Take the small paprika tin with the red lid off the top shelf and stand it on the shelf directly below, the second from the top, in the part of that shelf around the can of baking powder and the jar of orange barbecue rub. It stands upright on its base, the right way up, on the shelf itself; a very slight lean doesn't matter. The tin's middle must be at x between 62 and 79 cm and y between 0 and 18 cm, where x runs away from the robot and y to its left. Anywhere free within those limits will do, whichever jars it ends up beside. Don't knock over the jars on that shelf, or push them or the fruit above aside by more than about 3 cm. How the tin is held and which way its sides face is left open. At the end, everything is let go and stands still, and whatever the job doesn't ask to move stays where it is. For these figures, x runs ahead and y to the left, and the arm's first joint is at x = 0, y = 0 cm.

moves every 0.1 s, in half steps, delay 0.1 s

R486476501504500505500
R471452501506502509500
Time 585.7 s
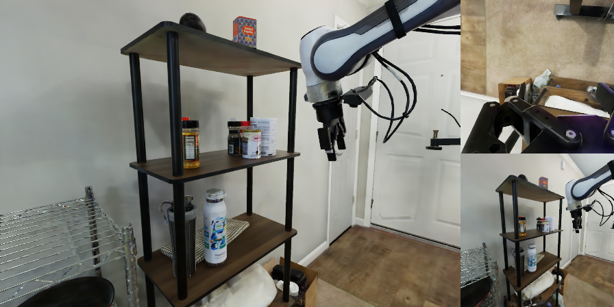C509 R584533416529595508436526428088e630451311

R449418499514504516500
R434388497519506523500
R423370493523508528500
R422362490525510532500
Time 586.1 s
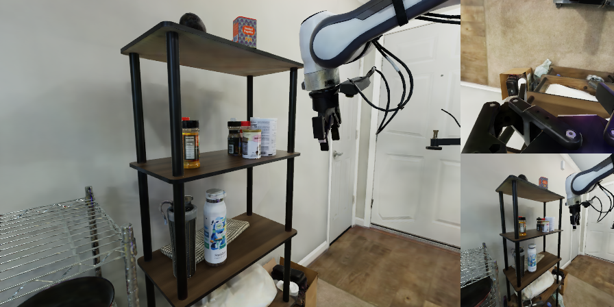C509 R575521418521596516433526430088e631452309

R422360490528512536500
R421362492529512537500
R420364493532512540500
R419368495532512540500
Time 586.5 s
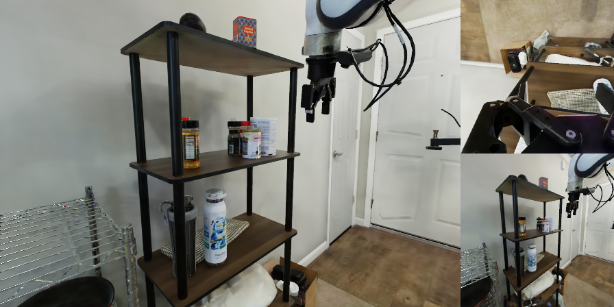C509 R564501417506595530426524437088e635453304

R420370496532510540500
R420372496532510540500
R420372496532510540500
R421370494531512542500
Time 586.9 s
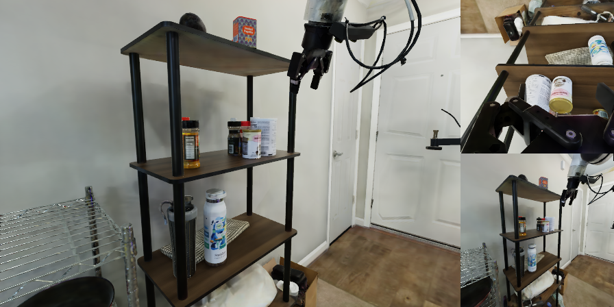C509 R552482417489588546419519444088e637454300

R421368494531512542500
R420368496531510542500
R422366497528510538500
R425366501528510536500
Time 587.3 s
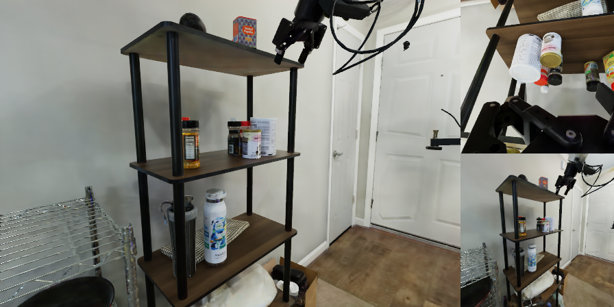C509 R540463416474576560414510450088e638454297

R427364505527512533500
R428364510526512530500
R430372516521510522500
R430378518517510518500
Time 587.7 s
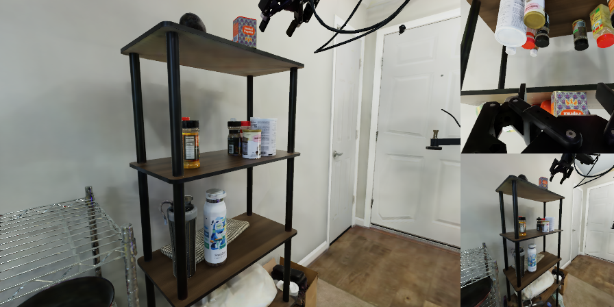C509 R530444414465562570412502453088e635454298

R437392523510508511500
R442402523506506506500
R460432523502506501500
R478456521
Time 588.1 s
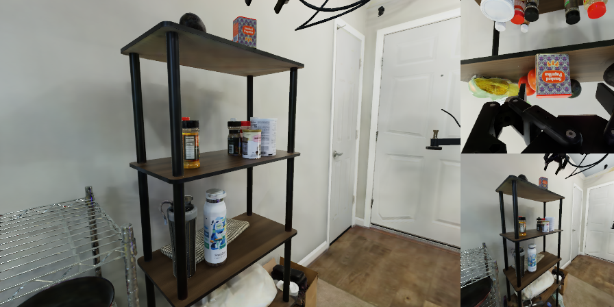C509 R521431414462557573411500454088e629453302

R490476520
R500484516
R503488511
R503490507
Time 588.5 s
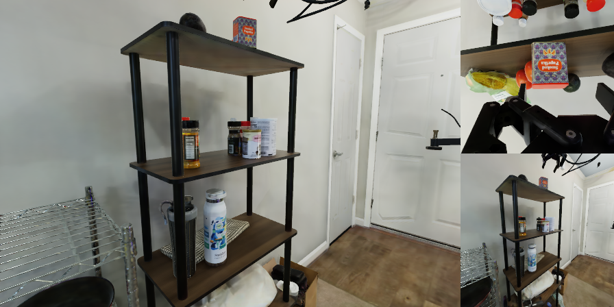C509 R520428416463558573410500455088e626452305

R501494503
hold
hold
hold
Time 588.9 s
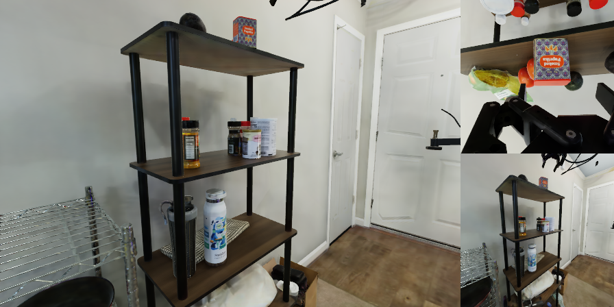C509 R520427417465558574410500457088e625452306

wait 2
R494516517
R488530535500496500500
R481544554
R476548563502494501500
R477544556503492502500
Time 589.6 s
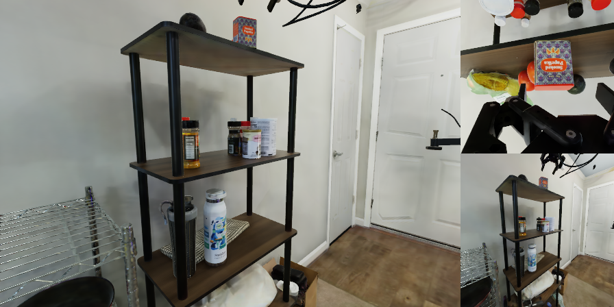C509 R518432422465559573410500457088e624452308

R481538547504492500500
R485530536504494500500
R488524528504494500500
R490520524504494500500
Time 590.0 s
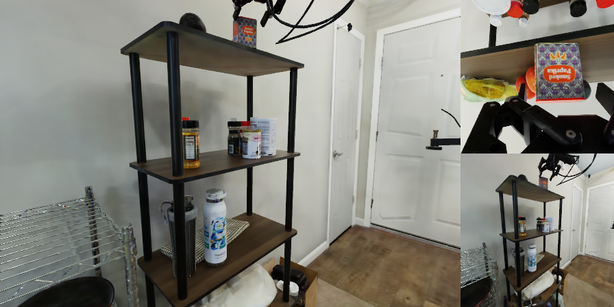C509 R515437429464559572410499456088e622451312

R494514517505494499500
R495512516505494499500
R496512514505496499500
R496512514504496500500
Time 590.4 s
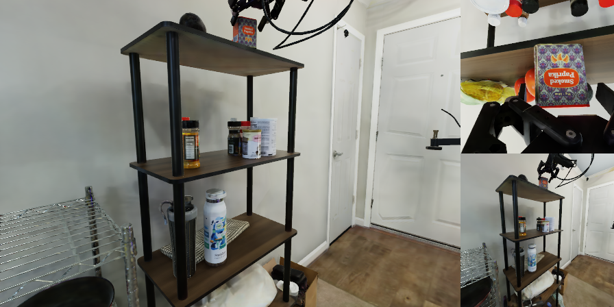C509 R514439431464559572410499456088e621451314

R493514515504496500500
R492514516504496500500
R494512513504496500500
R497508510
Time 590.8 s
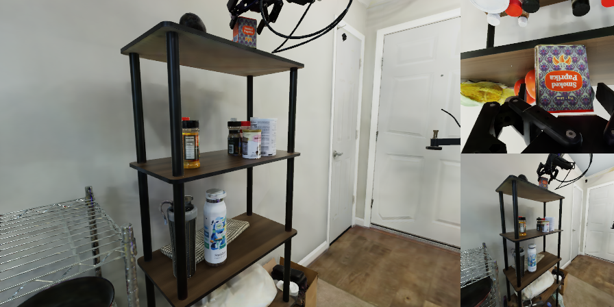C509 R513440433464559572410499456088e620451315

R498504503
hold
hold
hold
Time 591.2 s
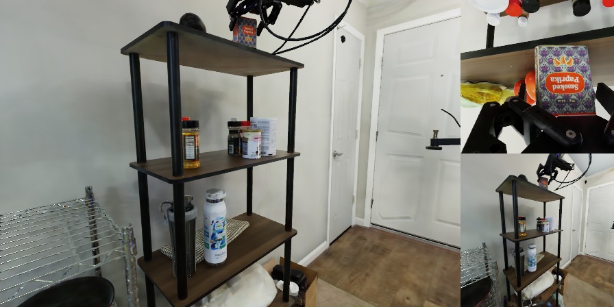C509 R512440433463558572411499455088e620451315

R502504501
R504506500
R507504497
R506502494
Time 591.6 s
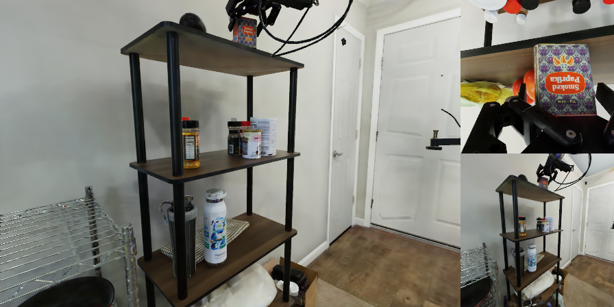C509 R512441434462557573411499455088e620451315

R505498491
R502498492
R499500495498498499460
R498502496498498499460
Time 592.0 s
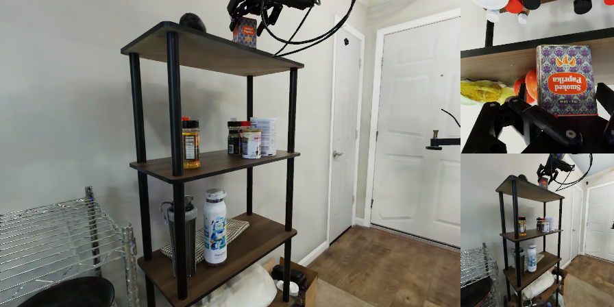C509 R513440433463557573411500454085e621451314

R498504499498498499460
R497502501497500501460
R497502501497500501460
R497502501497500501460
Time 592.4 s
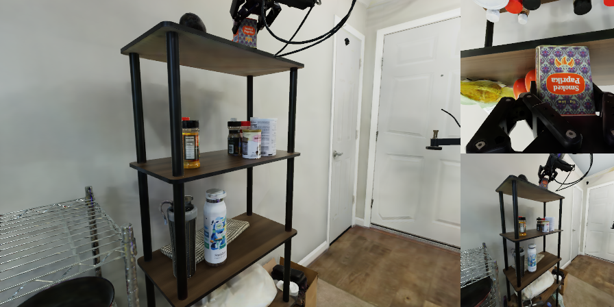C509 R513441433462557573411501454064e621451314

R497502501497500501460
R497502501497500501460
hold
hold
hold
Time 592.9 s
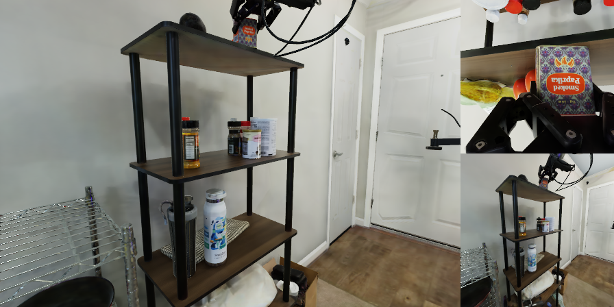C509 R513441433462557573411500454064e621451314

hold
R500480496
R502460489
R515450467
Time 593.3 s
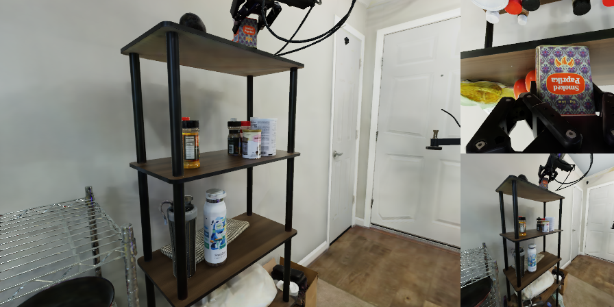C509 R513440433463558572411500454064e621451314

R527442448
R531450446
R541470433504494500490
R547492426504490500490
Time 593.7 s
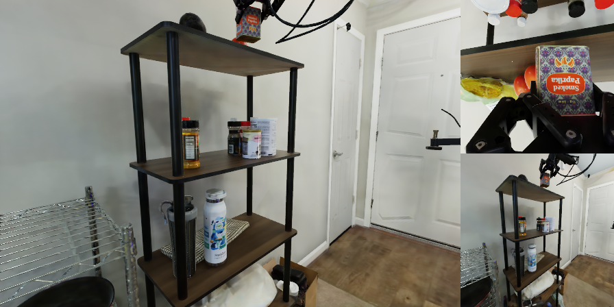C509 R516434426462559571412499453064e624451311

R555510421504488500490
R553540429504488500490
R546562439506486501490
R537578450508484502490
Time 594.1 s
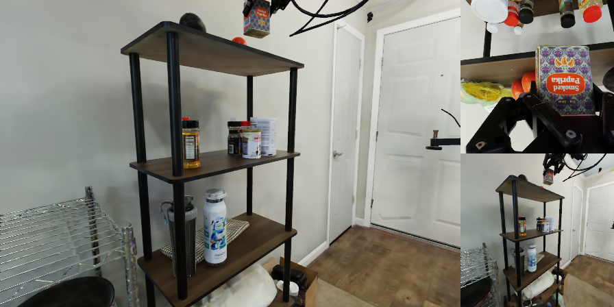C509 R521438415457560567415499447064e631452303

R527590467508482502490
R521596477508482502490
R515596483510482503490
R510594487509482505490
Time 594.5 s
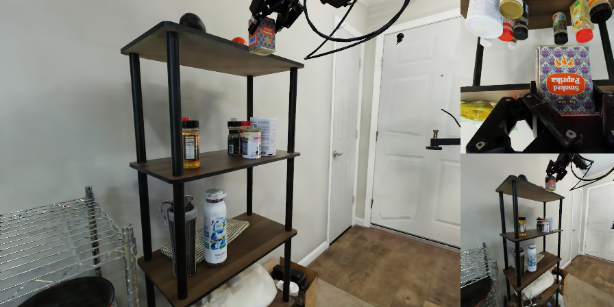C509 R522453412452561563420499440064e638454298

R508592486509480505490
R507588488509480505490
R507586488509482505490
R506586487509482505490
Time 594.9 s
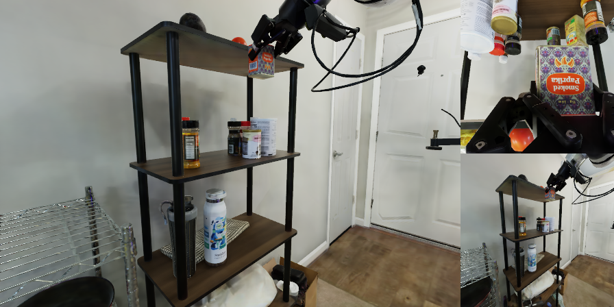C509 R522469412446561559426499433064e643455298

R507584485509482505490
R507578485507484504490
R506566487507488504490
R506552487509490505490
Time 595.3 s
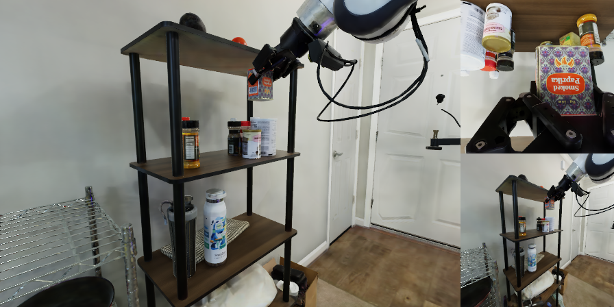C509 R521483411442561554431499428064e646455300

R505538489508492507490
R506526490508494507490
R507518492508496507490
R506510494509498505490
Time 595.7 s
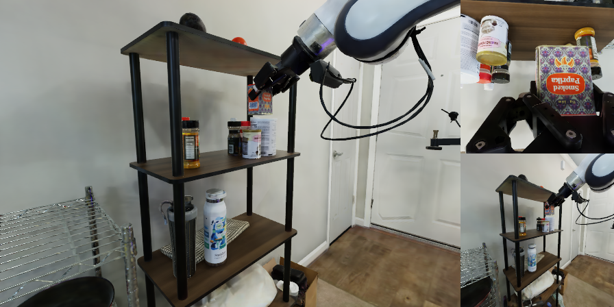C509 R521491410441561553433499426064e647455301

R504506493509498505490
R503502495509498505490
R503502495509498505490
R503502495509498505490
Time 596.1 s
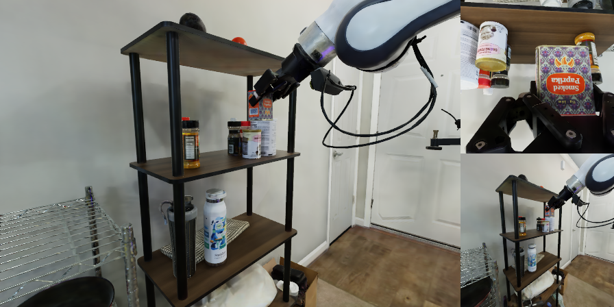C509 R521495410440561553433499426064e647455301

R502500497509498505490
R502494497509498505490
R501488498509498505490
R501484498507498504490
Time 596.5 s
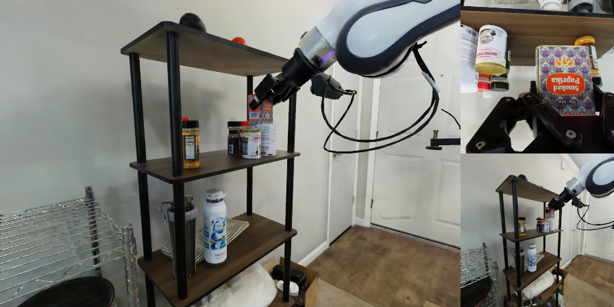C509 R521497410440560553433499425064e647455301

R501484498507498504490
R501484498507498504490
R501486498507500504490
R502490497
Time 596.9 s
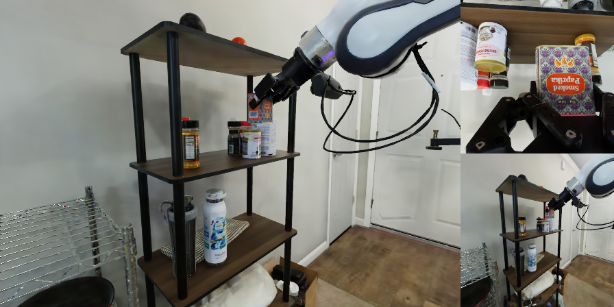C509 R521495410439559554434499425064e647455301

R505496496
R505498496
R504500498
hold
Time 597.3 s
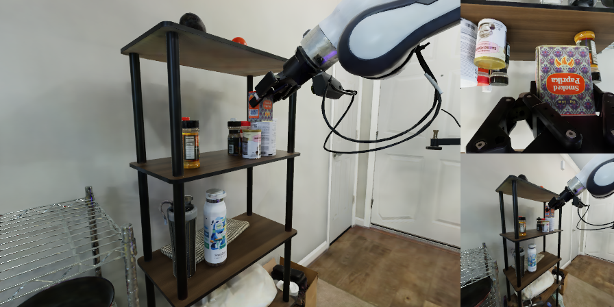C509 R521494409438557554434499425064e648456300

hold
hold
R501500505
R501500505
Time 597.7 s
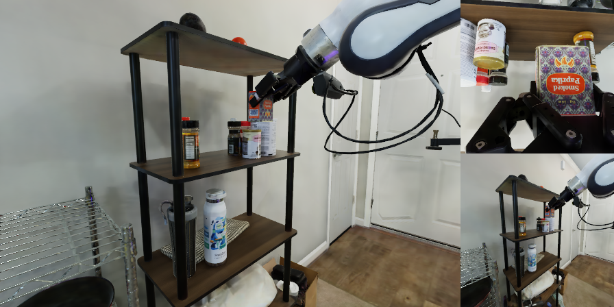C509 R521494409438557554434500425064e648456300

R501500505
hold
hold
hold
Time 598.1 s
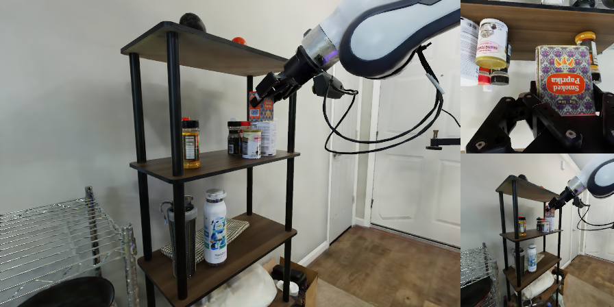C509 R522494409439557555434501425064e647456300

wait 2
R479516515
R461532530
R444546546
R431556559498498499490
R427554563
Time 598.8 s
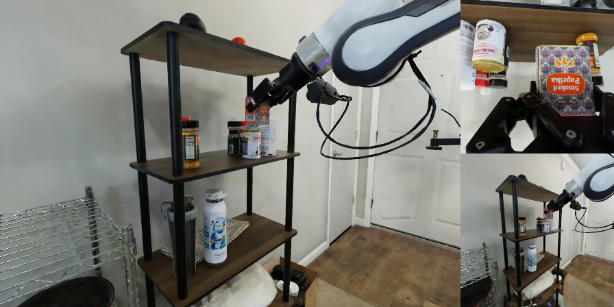C509 R518500412439557554434500425064e642454304

R422550567
R421550569
R421550569
R437534553
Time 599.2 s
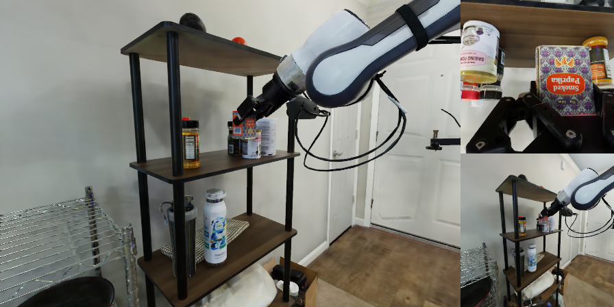C509 R509509420439558554434501425064e631451313

R442540549
R444544546
R448546543
R454550537
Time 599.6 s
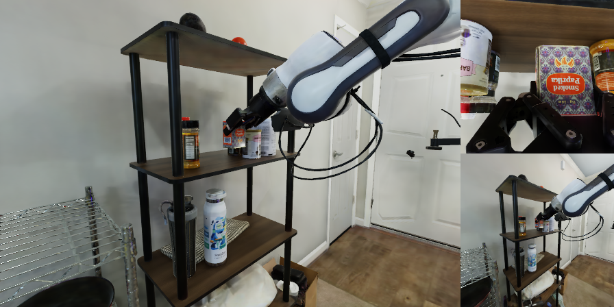C509 R502516425439558554434501425064e622451321

R462546531
R471540525
R476532520
R481520516
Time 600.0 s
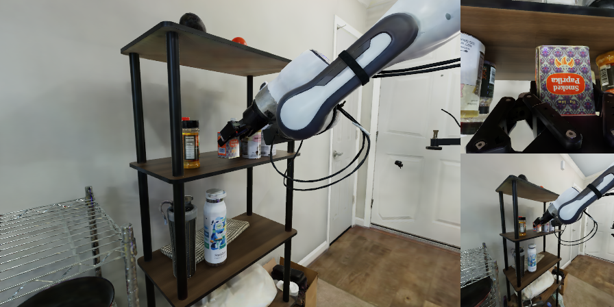C509 R499524428439558553434501424064e616452326

R484514514
R487512511
R489512510
R489514510
